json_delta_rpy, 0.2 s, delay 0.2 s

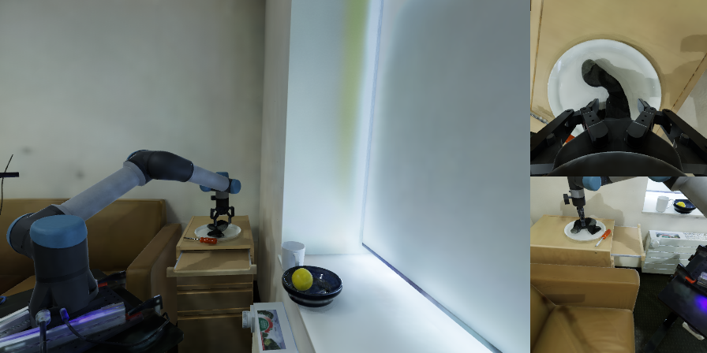R 828 237 55, 0 0 -100, 91 -42 0, 76. Camera -216 -844 527, 80 59 -13, 60 -80 1

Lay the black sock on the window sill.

{"arm": {"position": {"x": 0.2, "y": -0.3, "z": -5.3}}}
